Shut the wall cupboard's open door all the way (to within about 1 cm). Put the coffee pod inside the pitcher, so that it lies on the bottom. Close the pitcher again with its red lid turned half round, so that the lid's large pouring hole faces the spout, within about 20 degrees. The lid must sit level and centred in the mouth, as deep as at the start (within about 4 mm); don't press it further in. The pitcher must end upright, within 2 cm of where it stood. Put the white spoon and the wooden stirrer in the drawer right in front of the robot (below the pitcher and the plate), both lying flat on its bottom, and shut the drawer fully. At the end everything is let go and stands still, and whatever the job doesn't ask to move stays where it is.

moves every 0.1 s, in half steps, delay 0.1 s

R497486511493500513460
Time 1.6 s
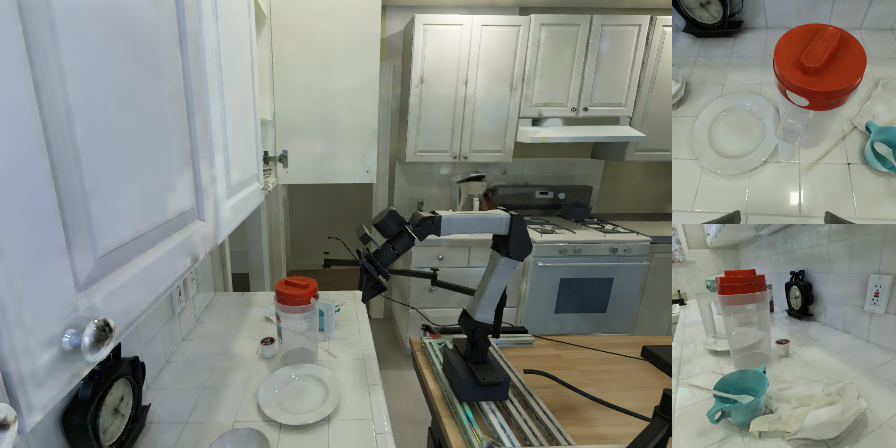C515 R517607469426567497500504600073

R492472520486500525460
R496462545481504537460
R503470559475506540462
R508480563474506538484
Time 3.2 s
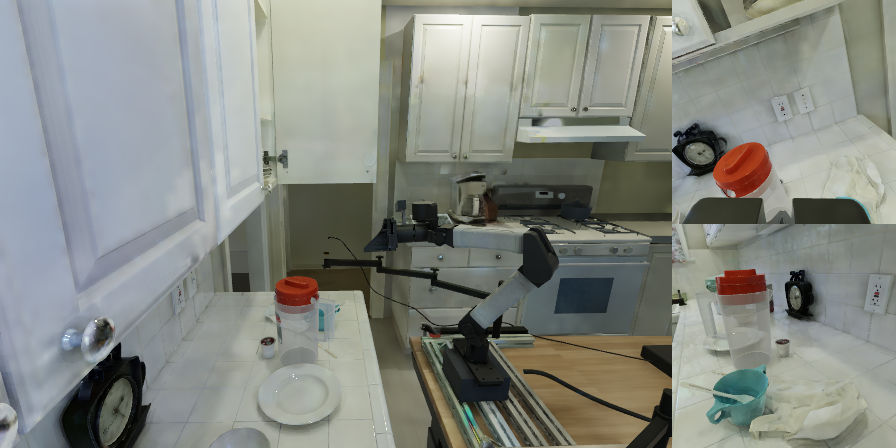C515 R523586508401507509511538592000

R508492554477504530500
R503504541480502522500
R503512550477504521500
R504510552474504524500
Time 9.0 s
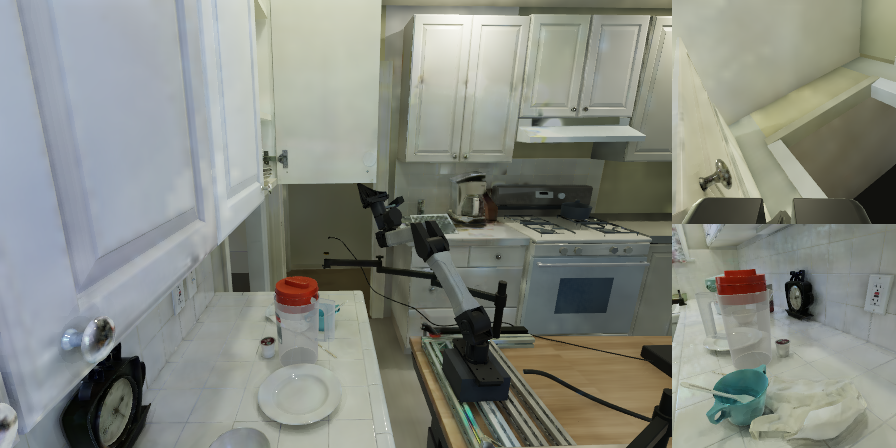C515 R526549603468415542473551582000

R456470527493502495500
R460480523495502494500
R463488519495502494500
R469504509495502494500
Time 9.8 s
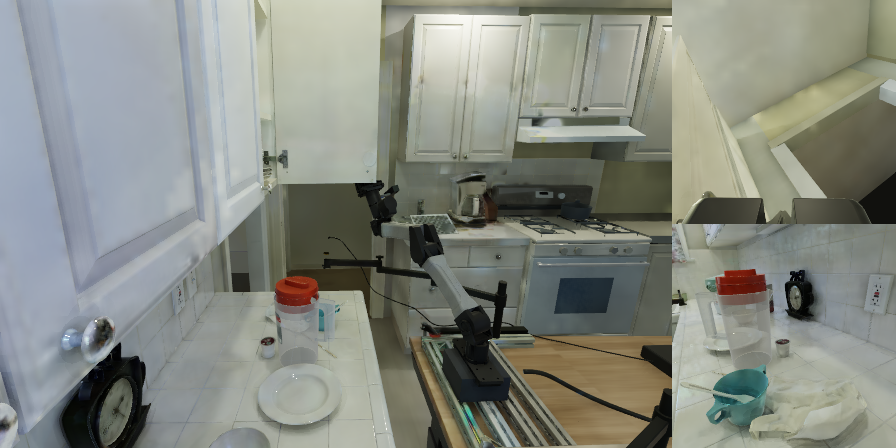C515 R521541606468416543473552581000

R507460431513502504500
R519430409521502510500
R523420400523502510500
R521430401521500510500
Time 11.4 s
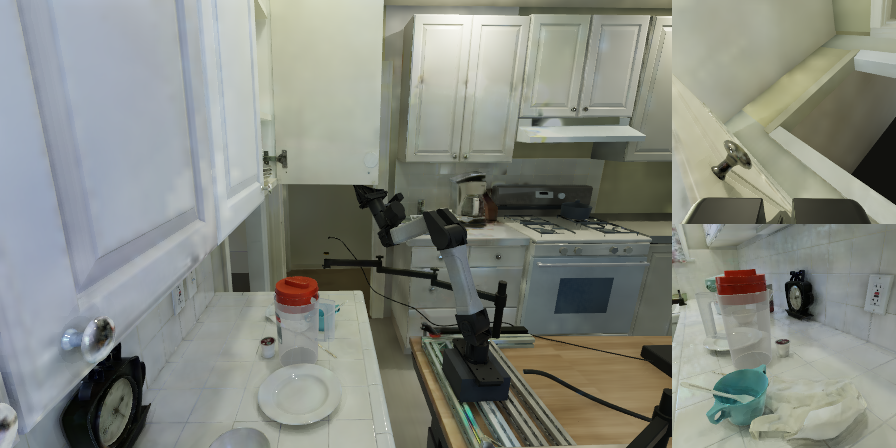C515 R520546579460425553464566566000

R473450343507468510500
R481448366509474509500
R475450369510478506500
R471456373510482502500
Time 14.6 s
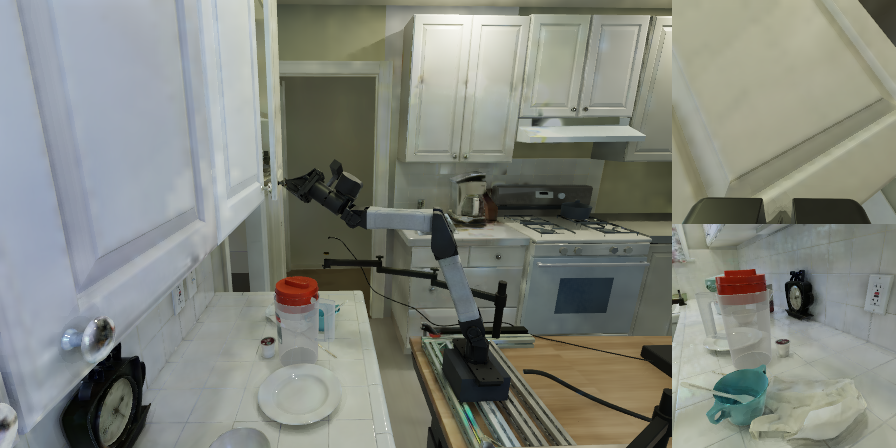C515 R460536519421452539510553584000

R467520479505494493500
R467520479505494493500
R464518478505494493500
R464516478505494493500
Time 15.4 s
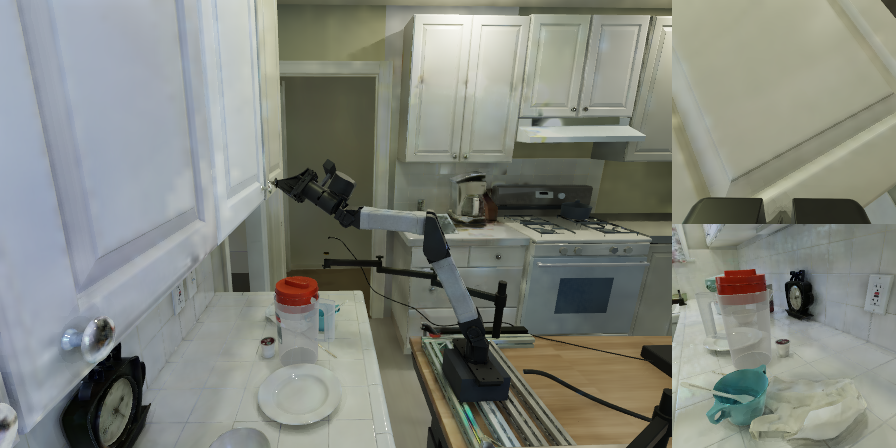C515 R455536518421453538510553585000

R481518481504496495500
R481518481504496495500
R484516481504496495500
R486516485504496495500
R490512489503496496500
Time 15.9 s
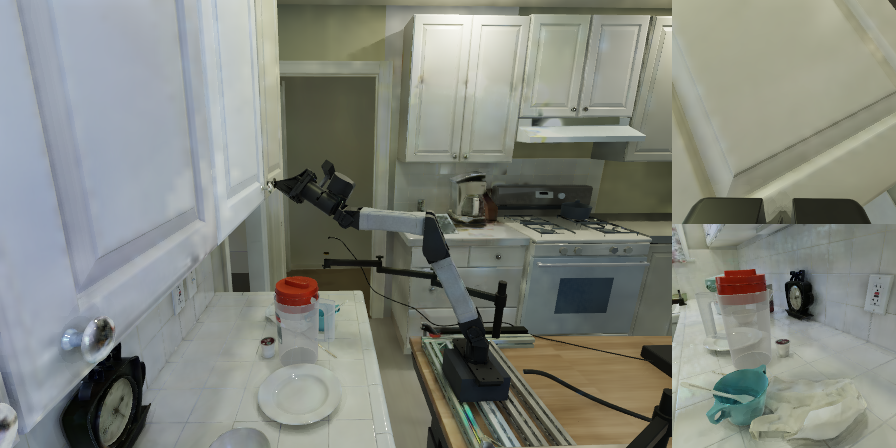C515 R454536517420453538510551585000

R489512488501494497500
R489512488501494497500
R489512488501494497500
R490512489501494497500
R489512488501494497500
R489512488501494497500
R489512488501494497500
R489512488501494497500
R490512489501494497500
R509516491504492487500
R529520494508488476500
R547522496509488469540
R565520500509492464540
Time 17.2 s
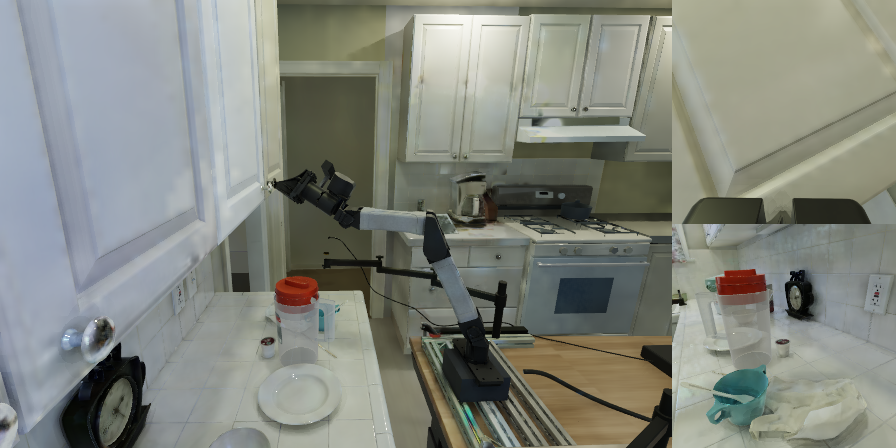C515 R454538516417456535511549586004

R572512499508498467540
R573504494508504471523
R566522475505504466505
R558546464504506460500
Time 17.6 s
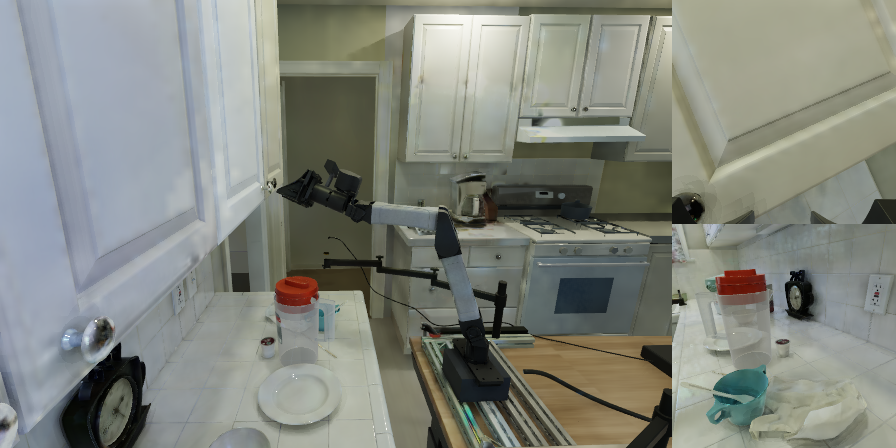C515 R460544516410470533518544588050

R545548470502506465500
R543560462500506462500
R547566465501510459500
R552556473501510463500
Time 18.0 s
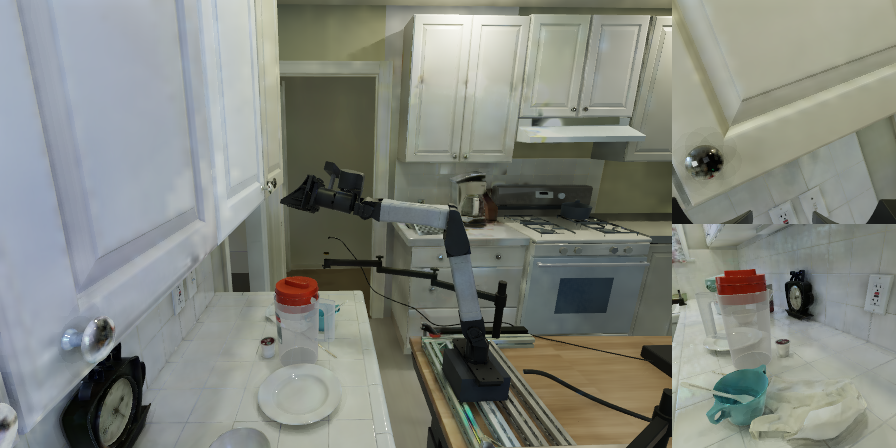C515 R463552509406486532524539589052

R558550468503510462500
R561550466502512461500
R559540474503512467500
R559544470502510465500
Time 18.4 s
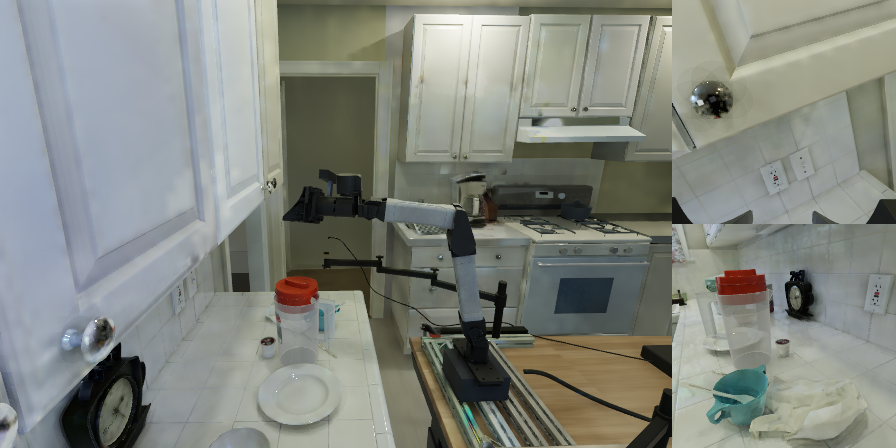C515 R465562502406504533532533589052

R562548468502512461500
R558536477501512468500
R559532470503510467500
R558524468504510469500
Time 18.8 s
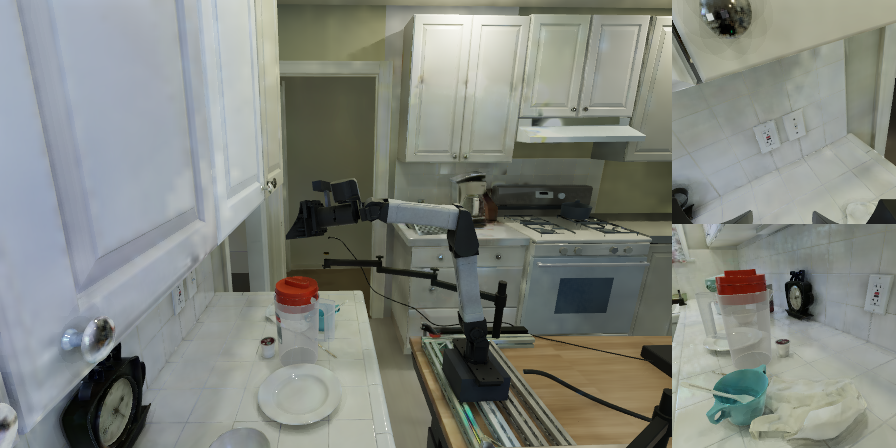C515 R468573494409523534539525589052

R551508481504510478500
R547520474504510473500
R545536474504510469500
R539536480502510470500
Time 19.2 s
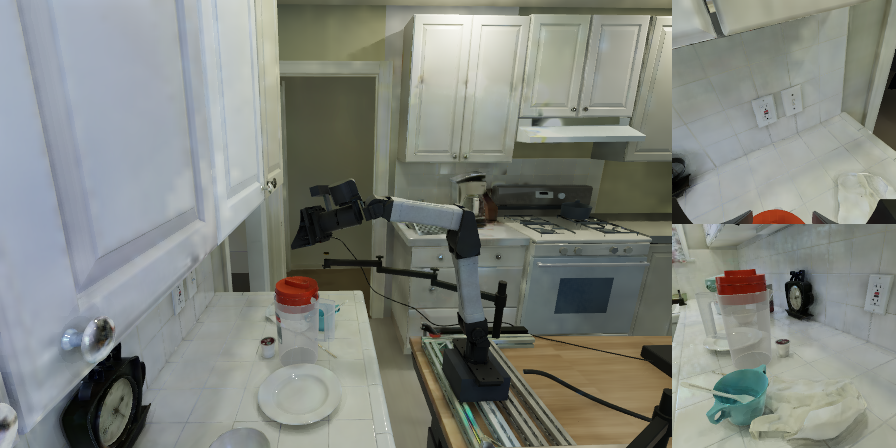C515 R473577487413534535542517589052

R533546481502510470500
R529552487501512470500
R529548490500512473500
R527538491500510478500
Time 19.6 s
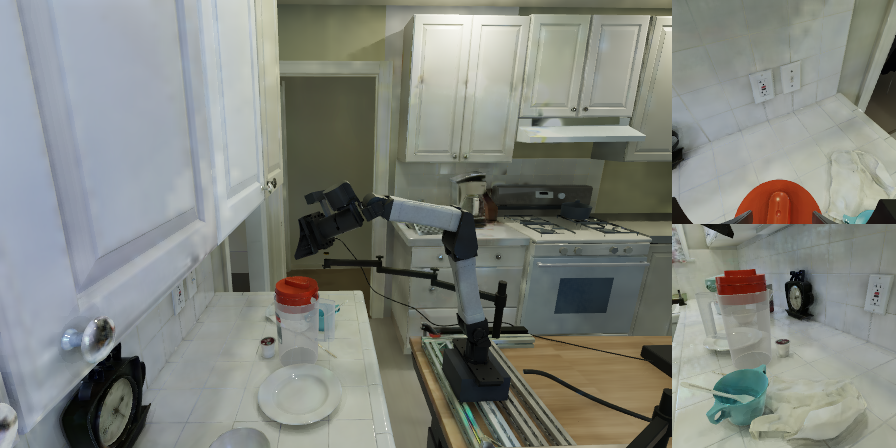C515 R476583481418545536544509589052

R524526494500510482500
R520512503499510489500
R515506503498510492500
R514506502499508494500
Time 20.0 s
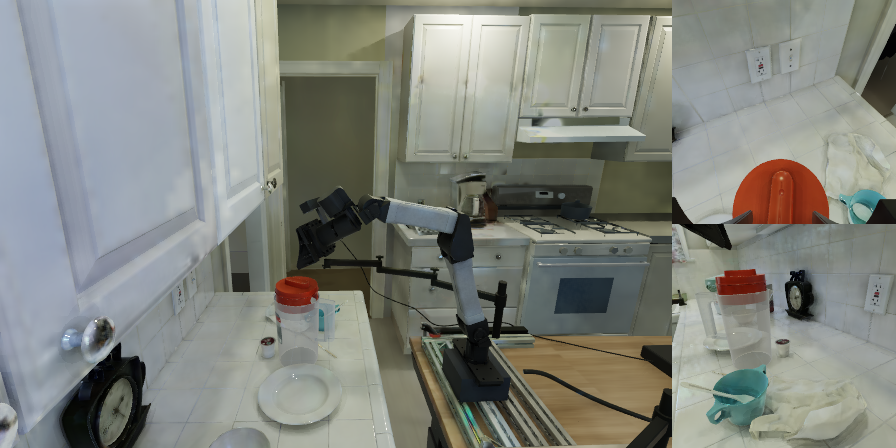C515 R477587478423552537546505589052

R512508496499508494500
R510512493499506494500
R508512494499508494500
R509506500499508494500
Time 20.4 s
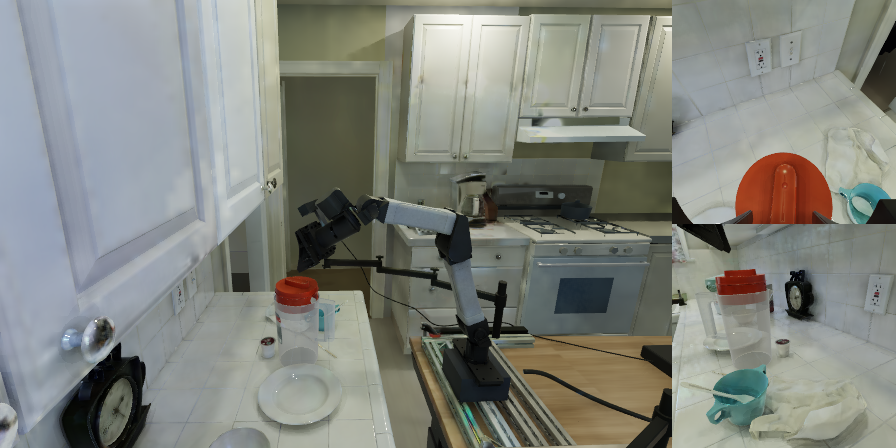C515 R478589476425555537546503589052

R510500506498508496500
R510496511500508500500
R510496511498508501500
R510494511498508501500
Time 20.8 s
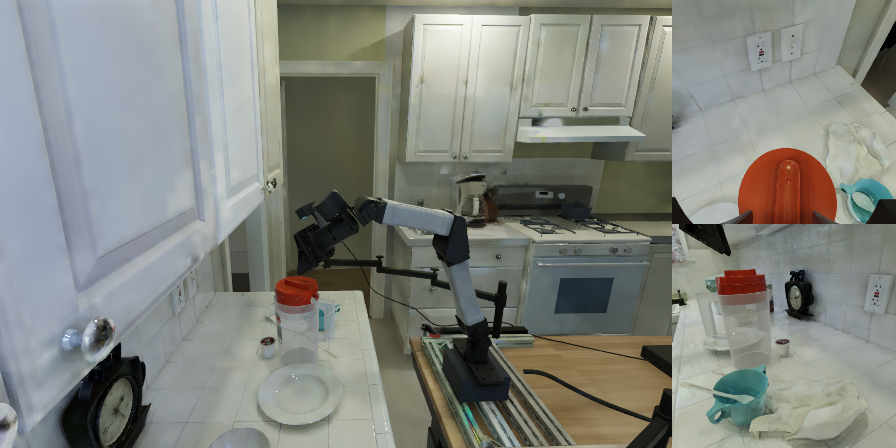C515 R477590475426557537546502589052

R509496509498508501500
R509494509499506503500
R506492508
R505492506
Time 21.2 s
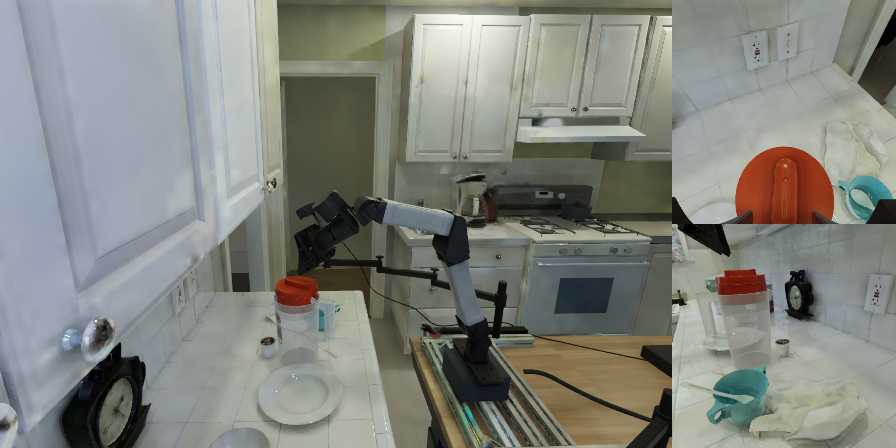C515 R478591476427557539548502588052

R505494504
R504494503
R505494502
R504492500
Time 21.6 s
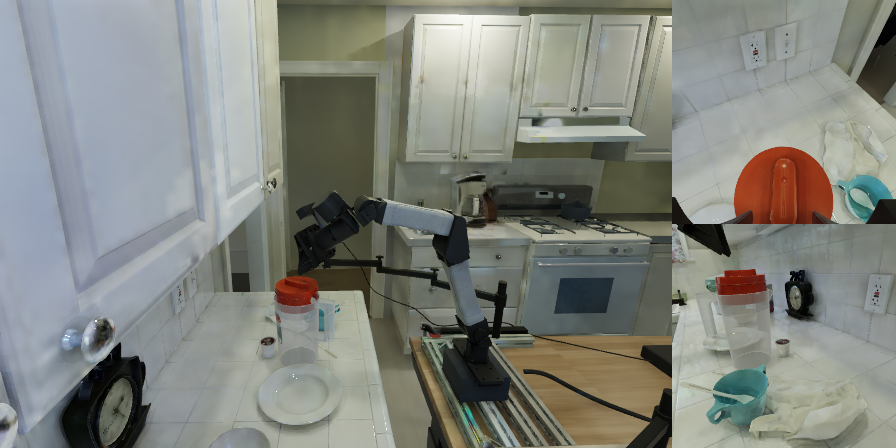C515 R478591476428557539549502587052

R503488501
R502484499
R500486500
R499492498
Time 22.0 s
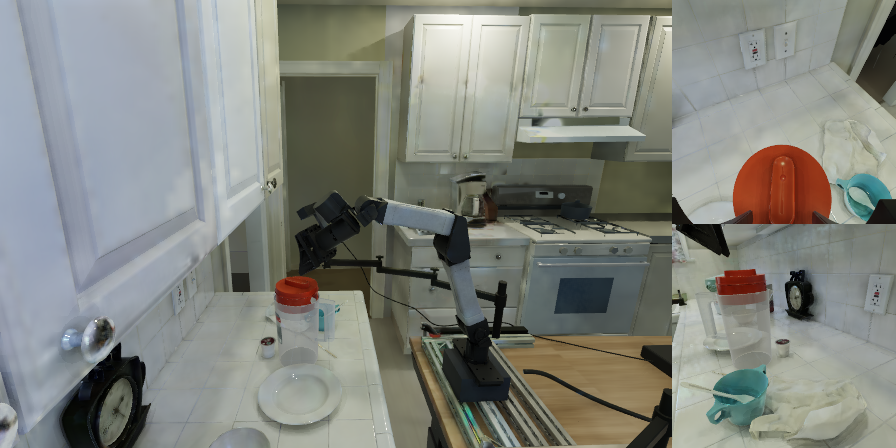C515 R479590476428557539549502587052

R496498500
R495502498
R495504498
R495504498
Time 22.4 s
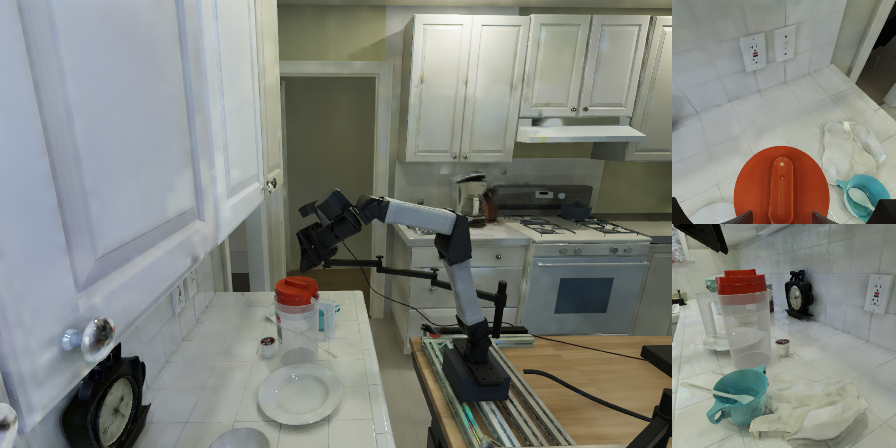C515 R479589476427556539549503587052

R496504500
R496502500
hold
hold
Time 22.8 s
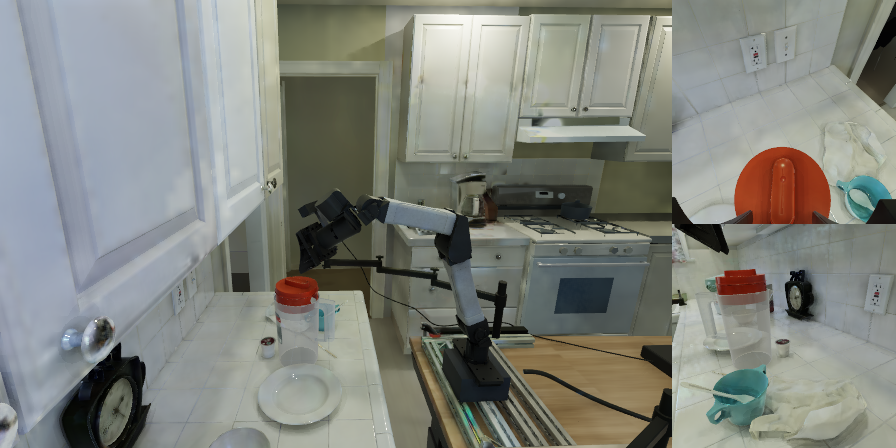C515 R479589476427556539549503587052

hold
R482516505500502500500
R467532510499504503500
R458550515501506502500
R452574520501508497500
R459582521501508493500
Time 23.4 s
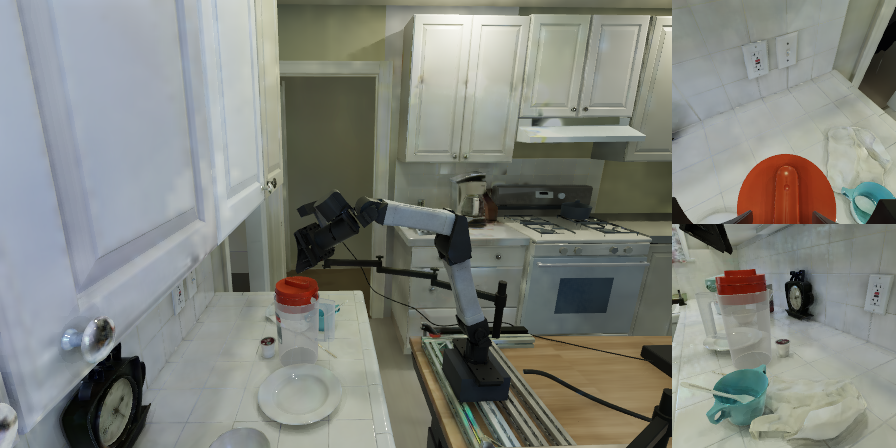C515 R476590477425554539549505587052

R464582521502506490500
R476564515500504491500
R483544511501502493500
R488532508
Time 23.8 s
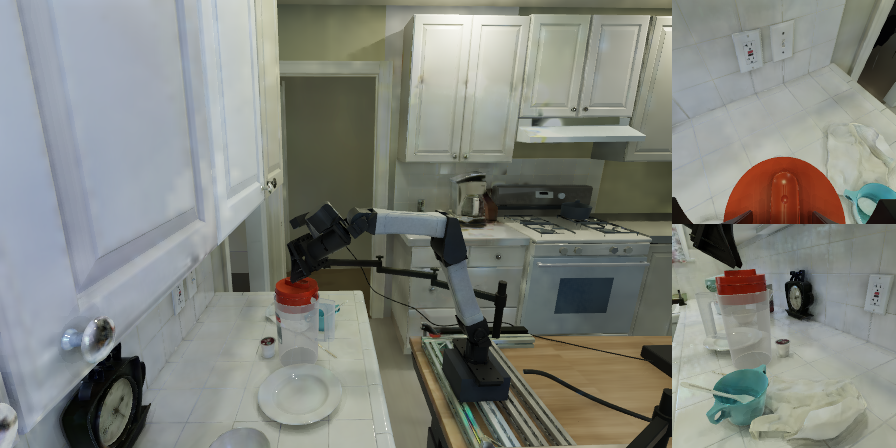C515 R473598479427555541551504586052

R489530505
R491532505501502493493
R493532504501502493493
R493532504501502493487
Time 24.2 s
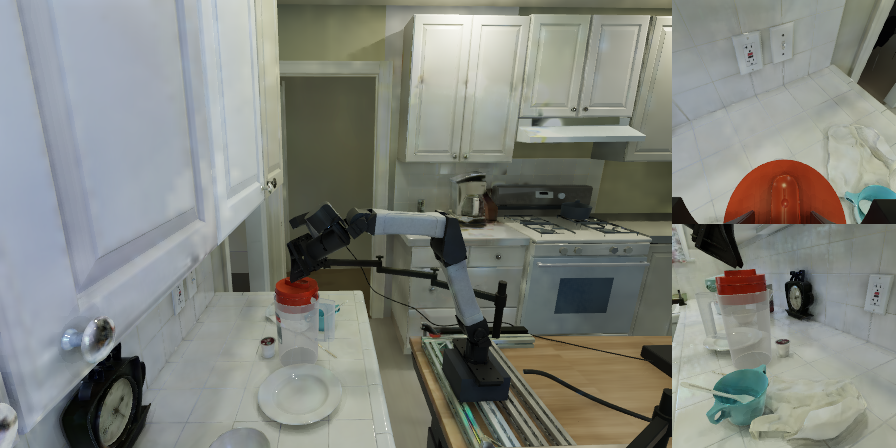C515 R472598479427555541551504586044

R496524505500502496487
R500512504501500497487
R501504502500500500487
R501500497500500500487
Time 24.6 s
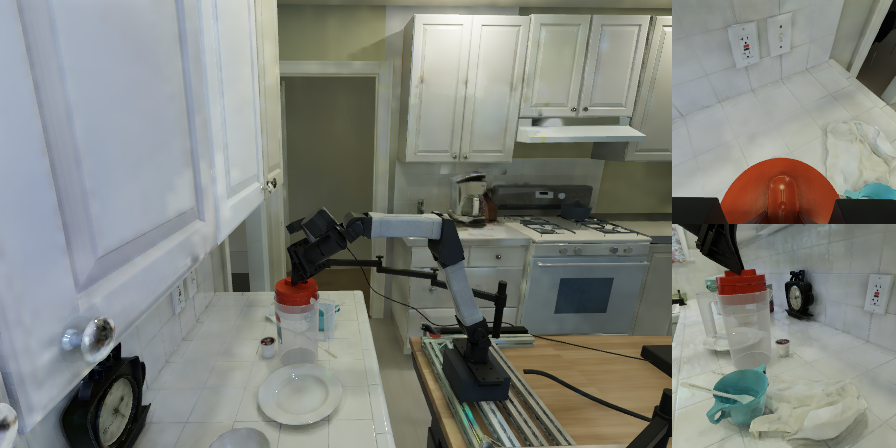C515 R471602480429556542552502585025

R502500499500500500487
R502500499499500498487
R502500499499500498493
R502500499500500500493
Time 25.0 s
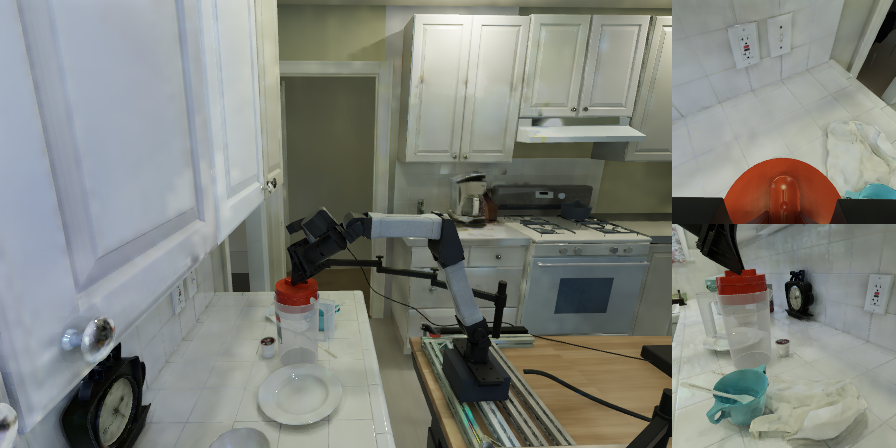C515 R471602480429556542552503585023

R504496498499500498493
R506490499
R506484499
R506478499
R506472499500500496490
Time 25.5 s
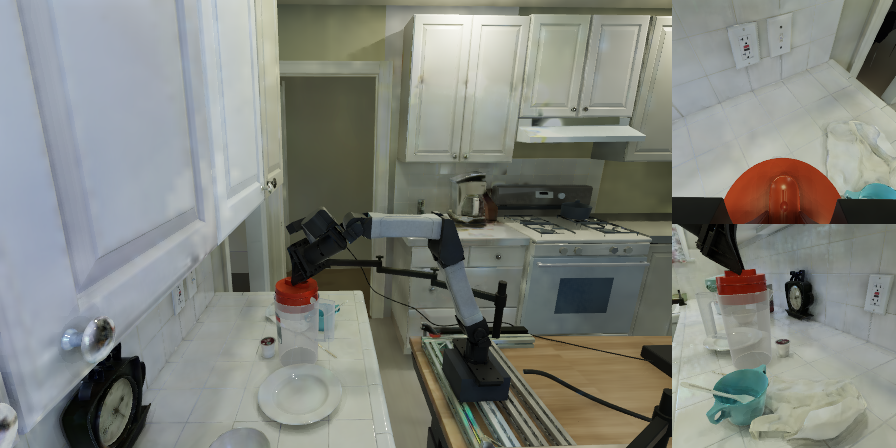C515 R471602480429556542552502585023

R506466499
R509460500
R513456500
R508446498
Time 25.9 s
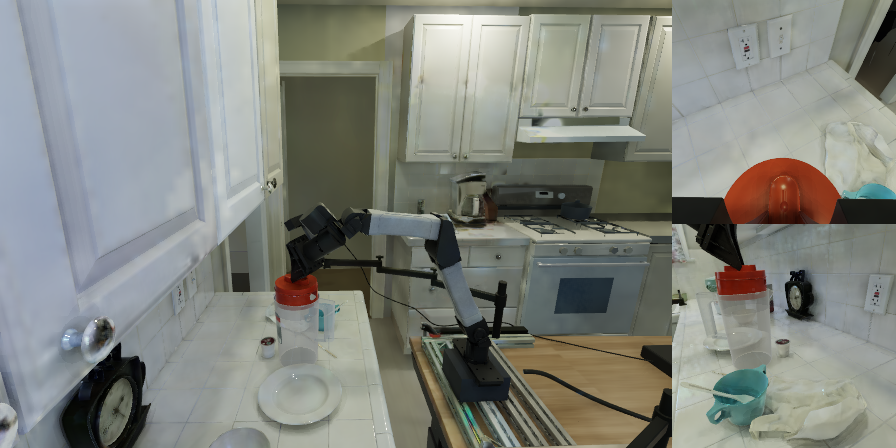C515 R471599480430557542552501585023

R501438497499500503490
R504454498
R512476501
R516492501
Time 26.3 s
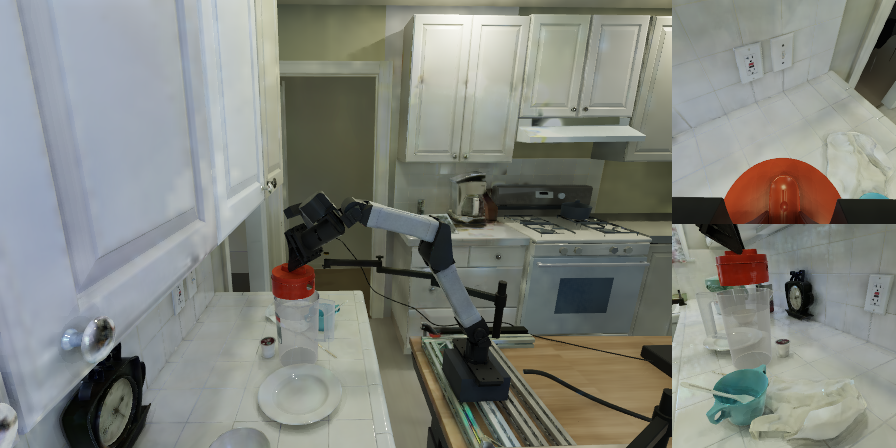C515 R469591480428555542552503585023

R513494500
R509490500
R506486499
R504484500
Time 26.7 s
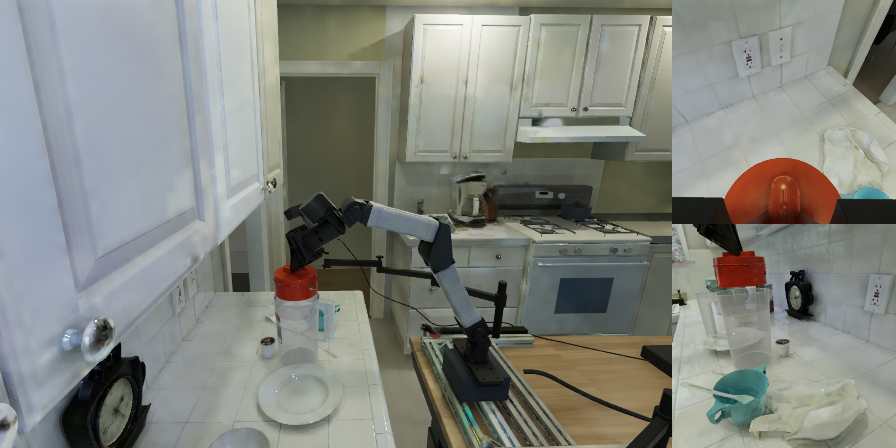C515 R470592480429557542552502585023

R502486499
R502494499
hold
R501504497
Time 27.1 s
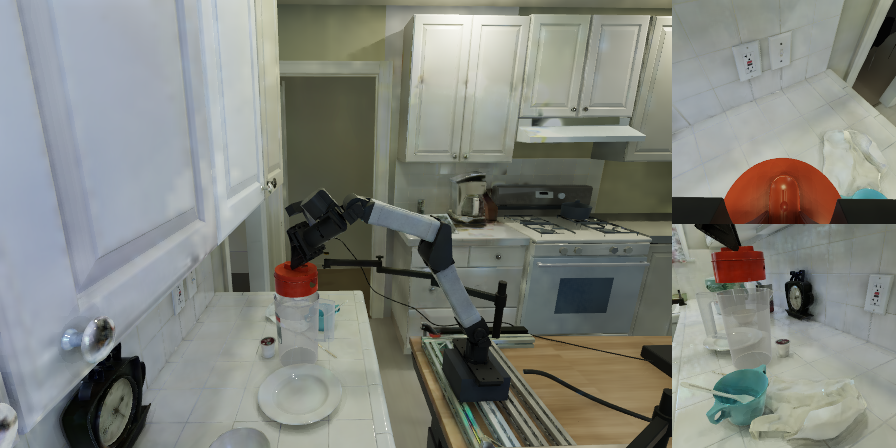C515 R471590480429556542552502585023

R499504498
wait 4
R502496486500488500490
R506490472501476502490
R511484461500466500490
R520466456500460504490
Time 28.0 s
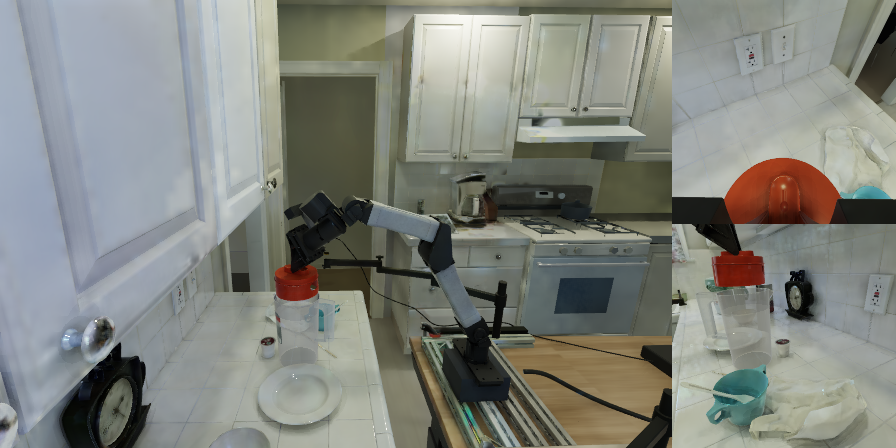C515 R471594479430559539549500587023

R524430450498456514490
R530418444498454519490
R531420430498448521490
R533428420498442521490
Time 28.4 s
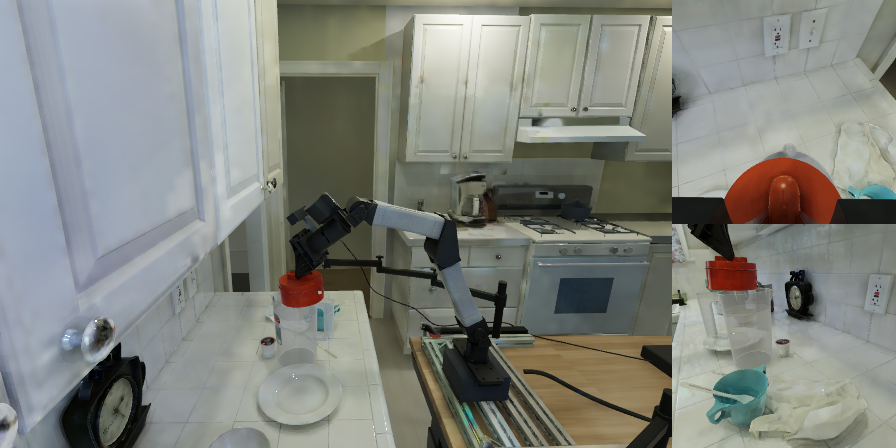C515 R474594473427563526534500594023

R538440413498438519490
R540444412498438519490
R544448410498438519490
R546448411498436519490
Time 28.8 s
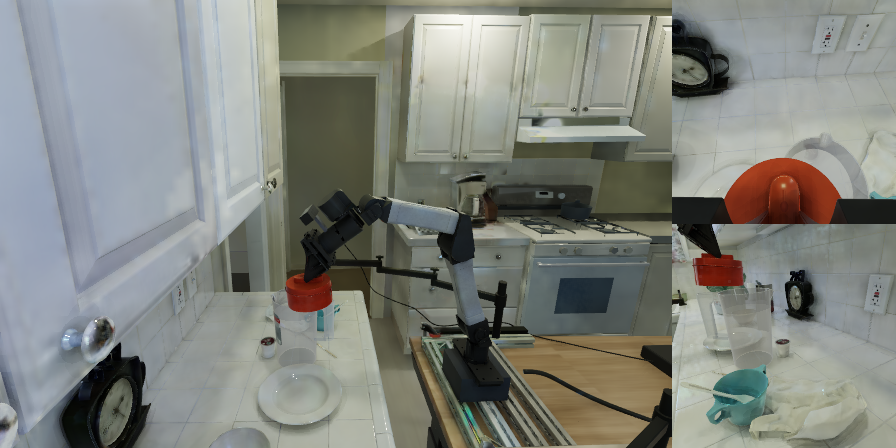C515 R481592462422563506510502600023

R547448413498436519490
R548448414497436520490
R550450414496436518490
R552452413496436518490
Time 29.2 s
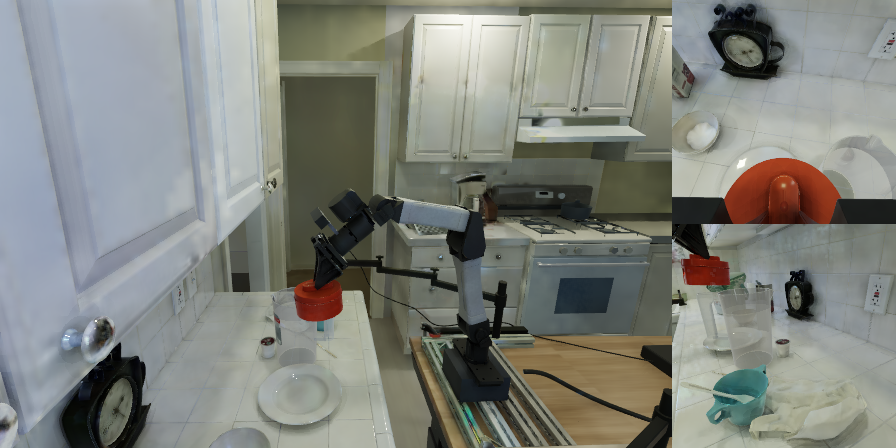C515 R488592450424563483482505598023

R554454412496436518490
R559458413498436517490
R560460415498436517490
R562464419496436518490
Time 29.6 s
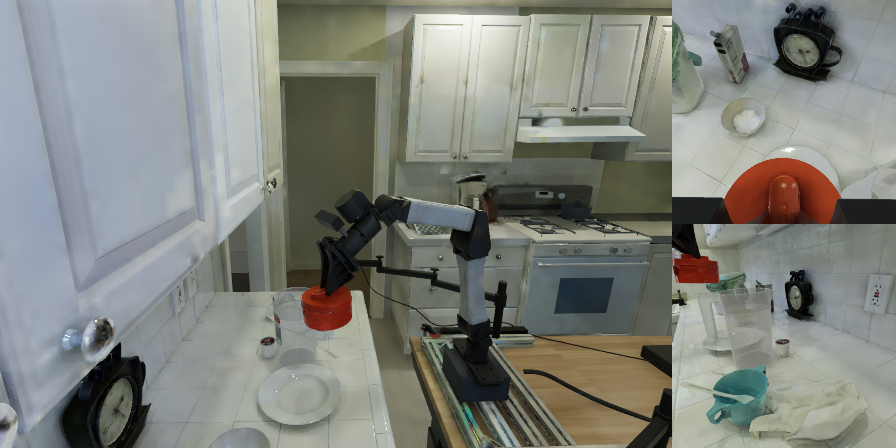C515 R494590438431561462456506590023

R562476428497436515490
R558484434497436515490
R553496441497436515490
R552512448497434515490
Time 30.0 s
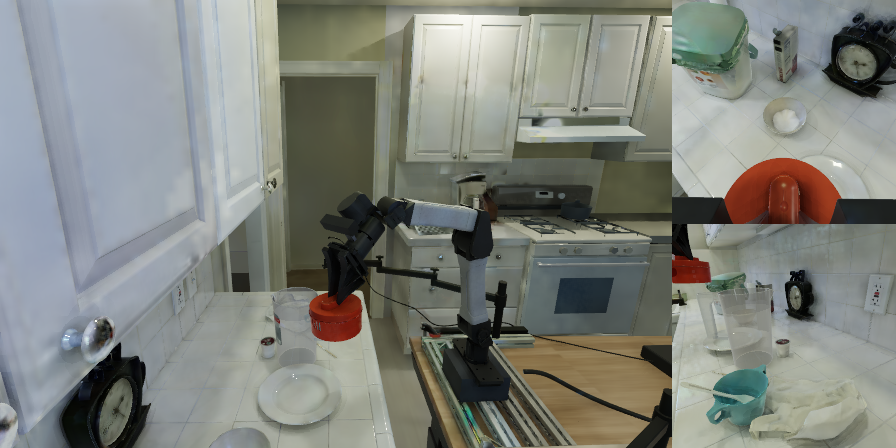C515 R499591428443559443433507574023

R549526455496434513490
R544532459496434513490
R539532462494436514490
R537544463495436512490
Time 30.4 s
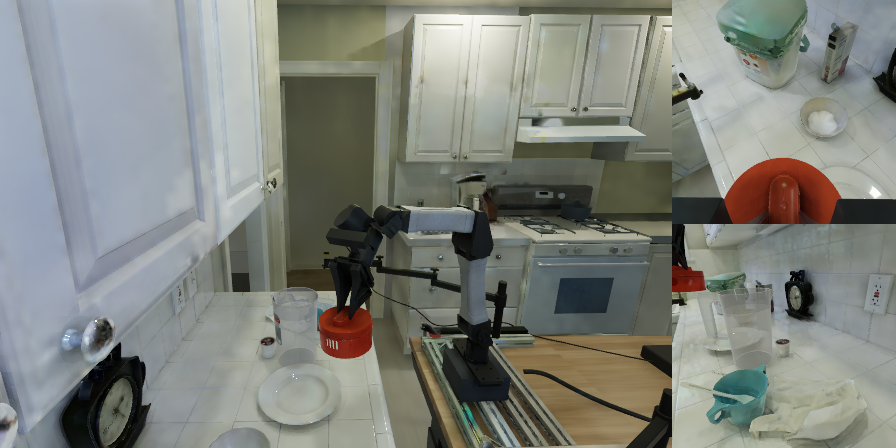C515 R505597422460557428415506552023

R537562463496436506490
R539574466499436503490
R543576469500438500490
R545570470498438501490
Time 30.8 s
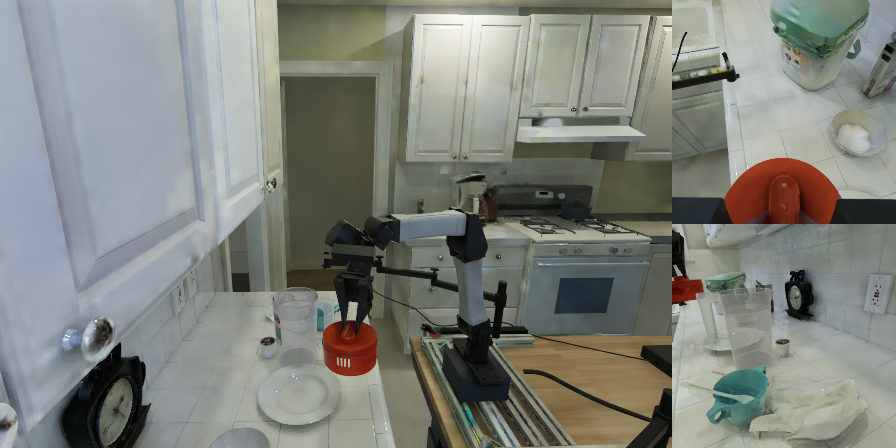C515 R509605417480556420404504527023

R545560470496438502490
R545550466493436504490
R537540463492438506490
R533538463491440509490
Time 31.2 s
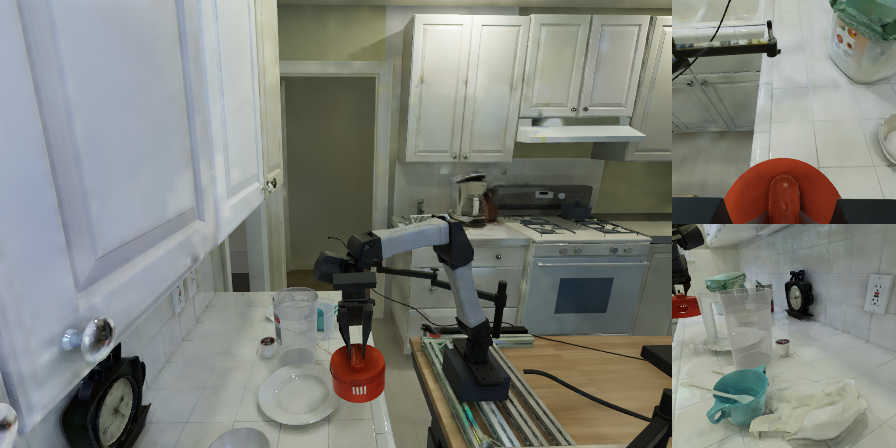C515 R513619414505558419400508500023

R527548470491444509490
R524560476490448507490
R519552484491458505490
R513548486491466505490
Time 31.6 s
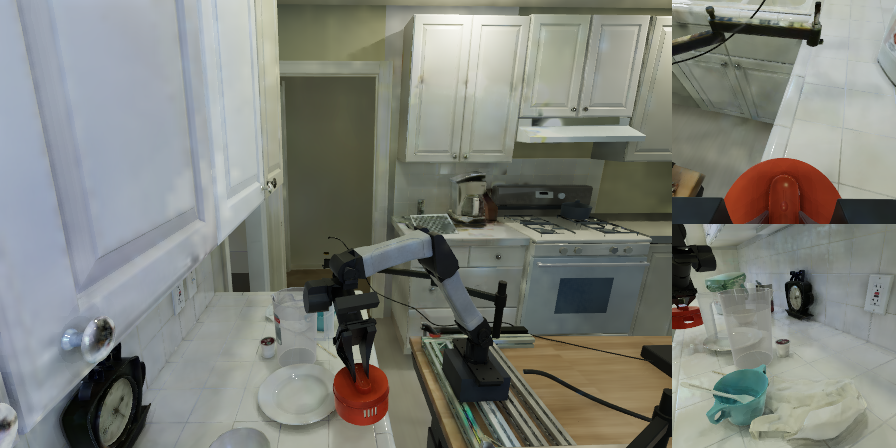C515 R516630411525557422403508475023

R510538488490470507490
R507532487488474508490
R505528488490478507490
R505524488492480506490
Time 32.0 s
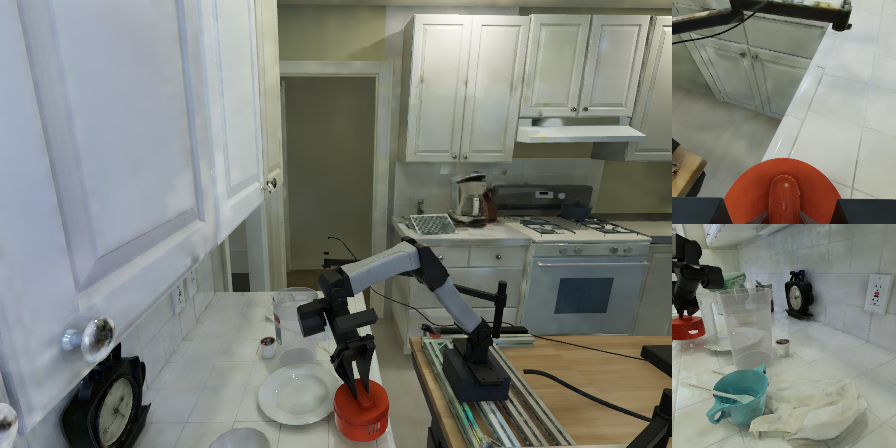C515 R516639411534557425407508463023

R504510487492486506490
R503506487494490505490
R503504489494492505490
R504510491495494503490
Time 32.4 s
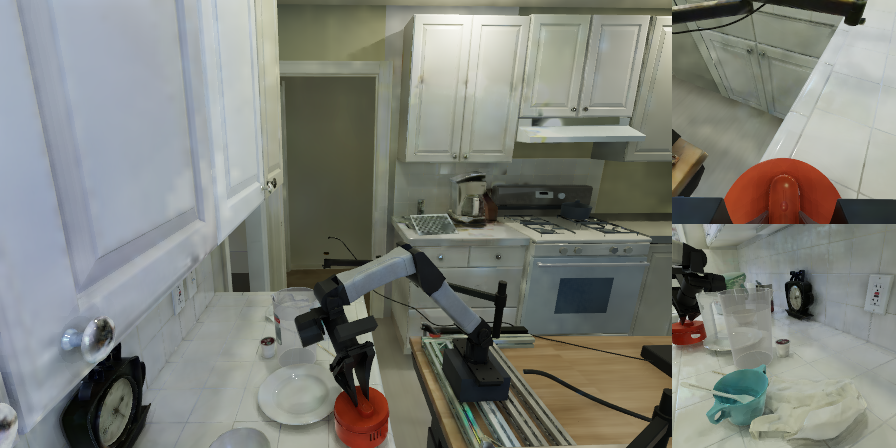C515 R516643410538556426409506458023

R504514491496496502490
R504520491
R504524491
R504522491
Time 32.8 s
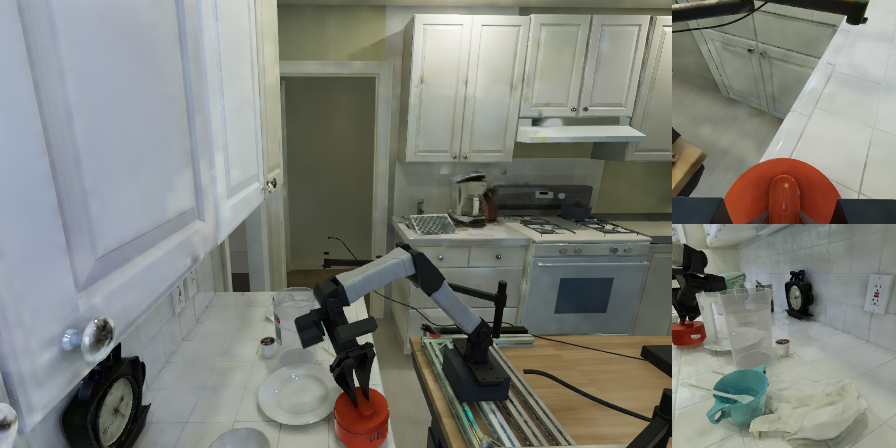C515 R517644410538556426410507458023

R502518490
R500514491495496503490
R502512490495496503490
R502512490495496503490
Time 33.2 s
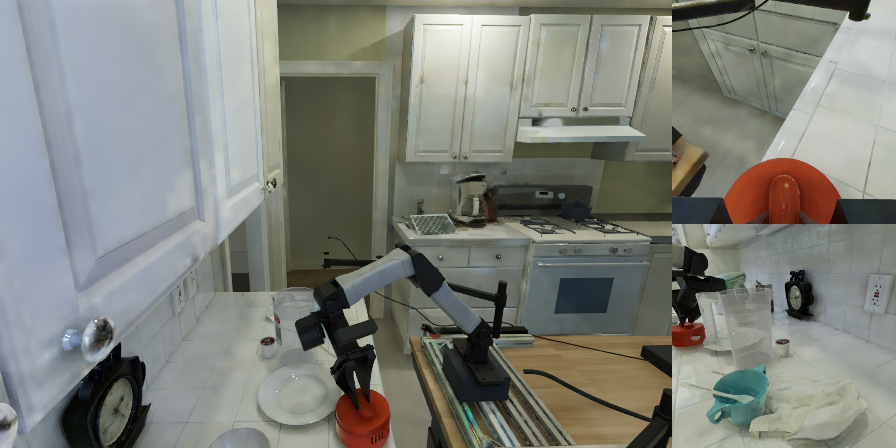C515 R517645410539556427410508458023

R499508489496496505490
R500506491496498505490
R501504493
R500504496
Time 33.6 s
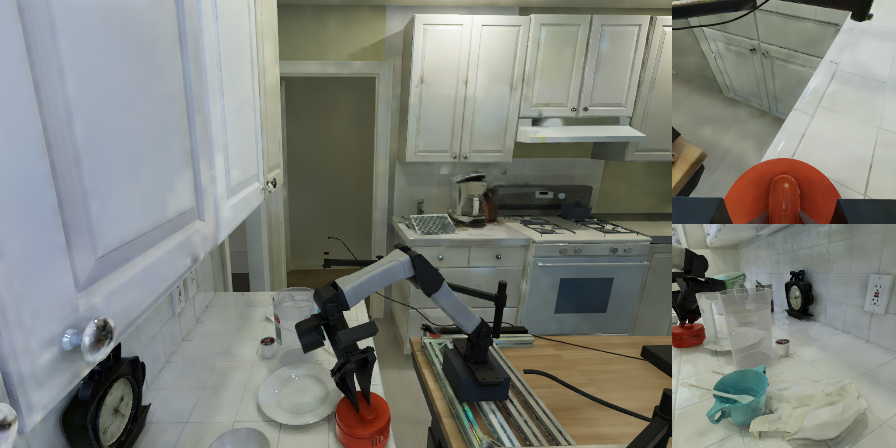C515 R517646410539555426410506457023

hold
hold
hold
R499502503503500501531
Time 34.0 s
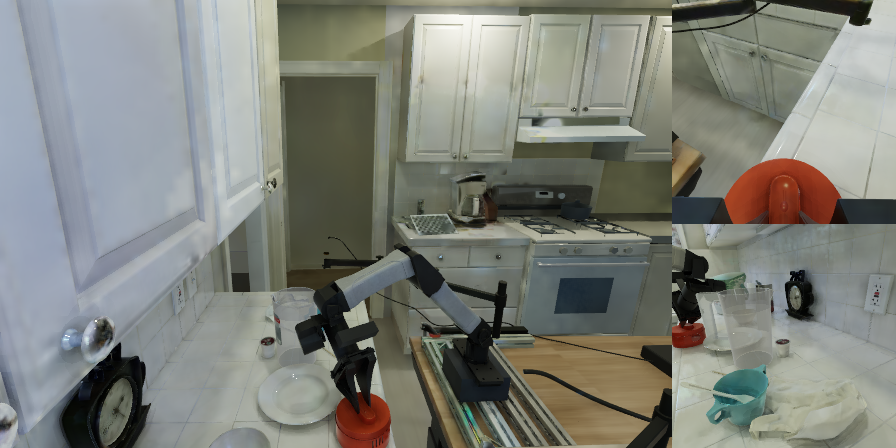C515 R517646409539553425410506457023

R499502503503498501531
R499500503503500501523
R498500505
R498500505
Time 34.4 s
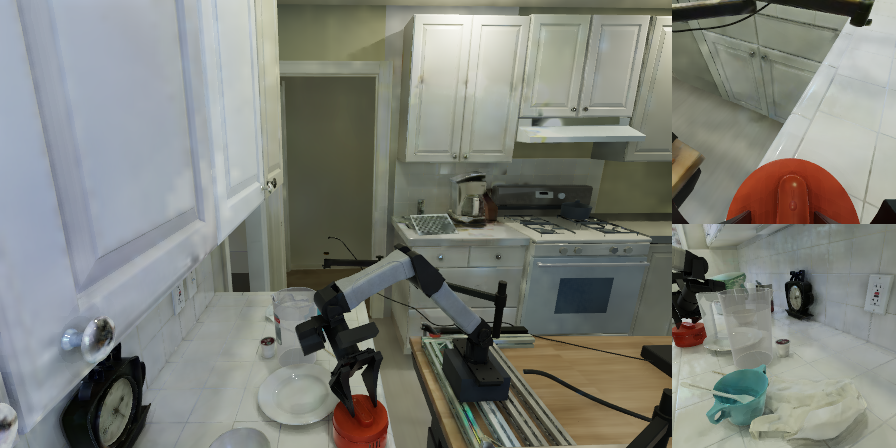C515 R517646409539553425410505457053

R501500506
R501500506
R501500506
R503472505504506495500
R503444505505514493500
R497412513500522496500
R489382519496526500500
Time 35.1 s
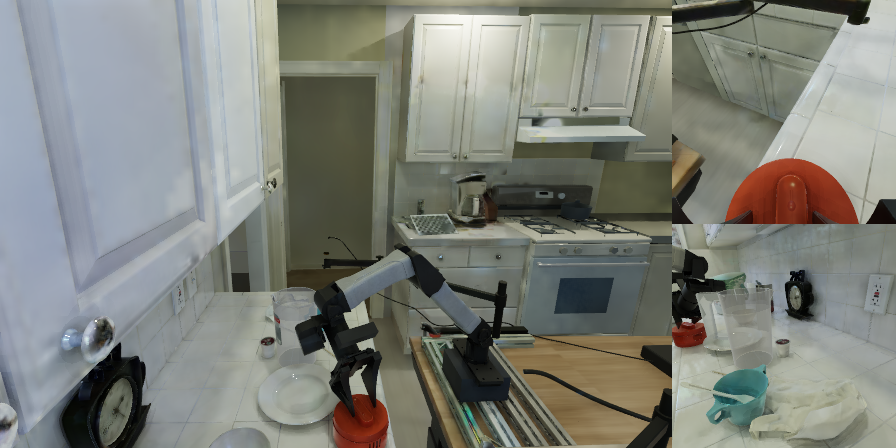C515 R517646409539554425409508459052

R479360538485532506500
R469356558477538507500
R462360578472544503500
R463366586469546500500
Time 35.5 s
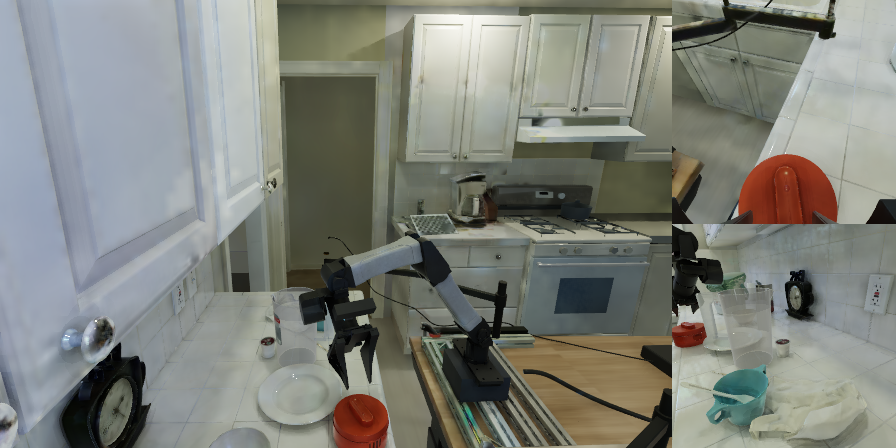C515 R513632416525554420404504472052

R470372585467546497500
R474368581465544498500
R473362579464542500500
R470358581463542503500
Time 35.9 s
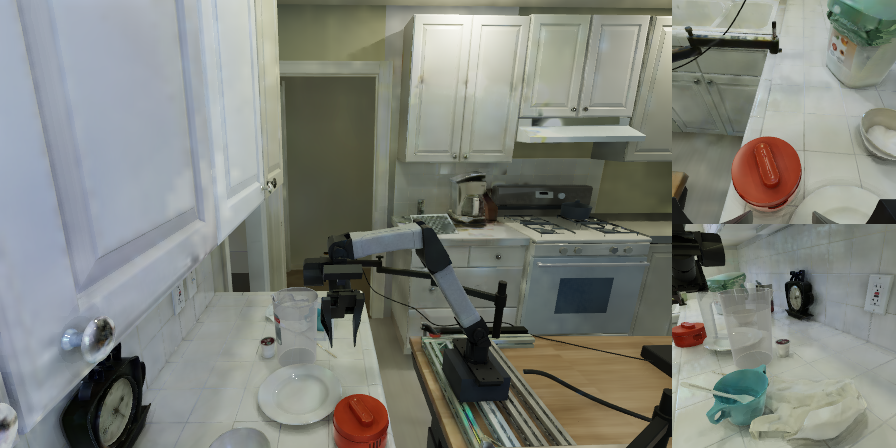C515 R505619433503547412400503498052

R469368572466538508500
R473382566467532510500
R472392559472528515500
R478408536477518516500
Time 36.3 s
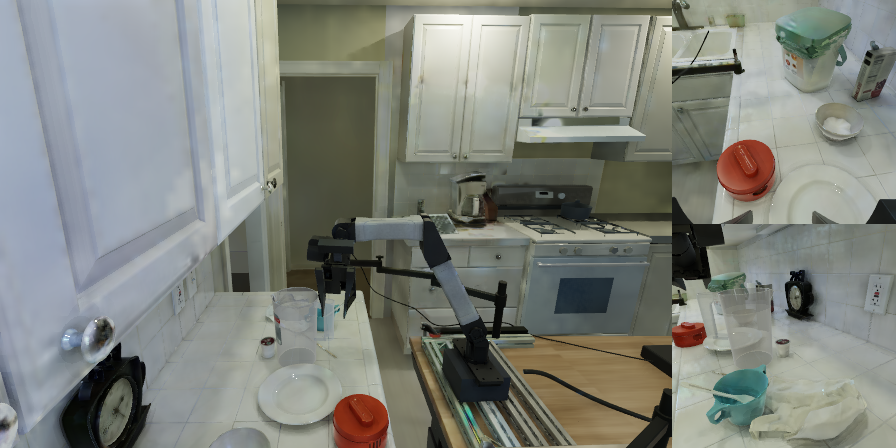C515 R499609448484538409402505519052

R474416541478516518500
R469416550479518520500
R460418563478520523500
R468428555481518521500
